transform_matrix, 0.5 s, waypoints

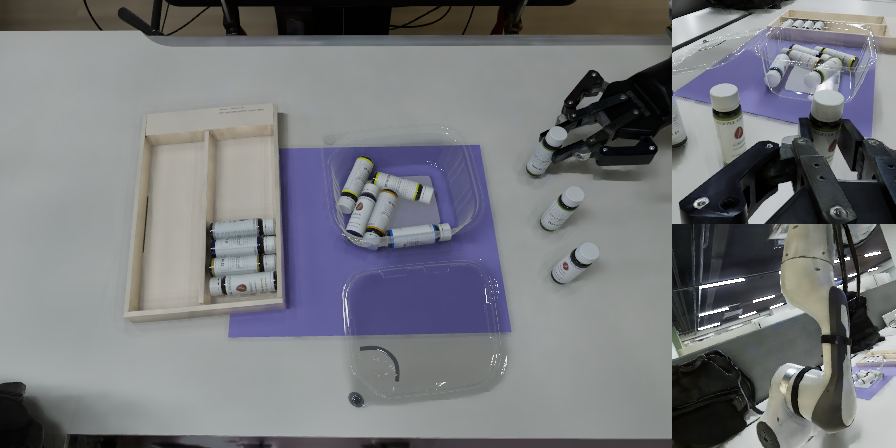R 487 189 58, 33 -90 -27, -94 -34 -1, 22. Camera 836 -81 553, -44 0 -90, 1 100 -1
matrix: 0.087 -0.941 0.327 0.487 -0.259 -0.338 -0.905 0.189 0.962 -0.006 -0.274 0.058; gripper: 0.022

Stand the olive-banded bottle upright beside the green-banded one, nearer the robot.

matrix: 0.106 -0.928 0.357 0.493 -0.264 -0.372 -0.890 0.194 0.959 0.000 -0.285 0.050; gripper: 0.000
